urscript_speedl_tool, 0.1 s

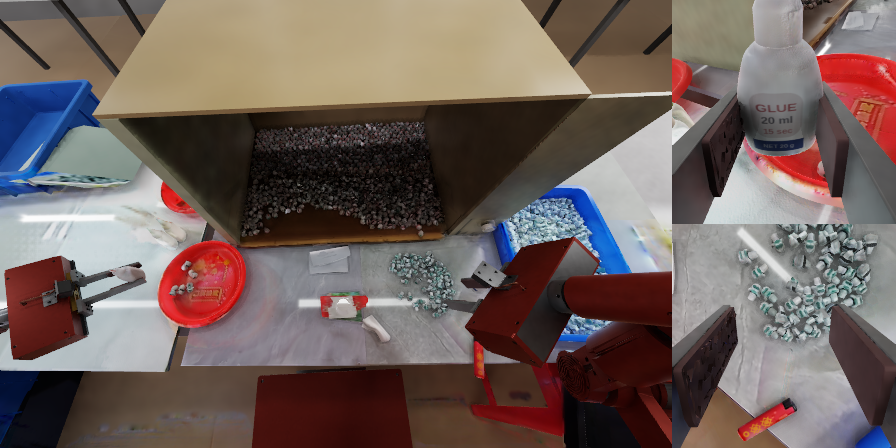R 218 446 83, -19 96 20, 71 0 70, 46. L -434 487 133, 80 32 51, 50 11 -86, 31. Base. Camera 589, -2 89 45, 100 2 0

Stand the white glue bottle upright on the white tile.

speedl(in_tool([-0.003, 0.008, -0.002, -0.02, -0.01, -0.04]), a=5) # right
rq_move(132) # right
speedl(in_tool([-0.118, -0.175, -0.154, 0.23, 0.01, -0.30]), a=5) # left
rq_move(177) # left
set_base([0.000, 0.000, 0.00])
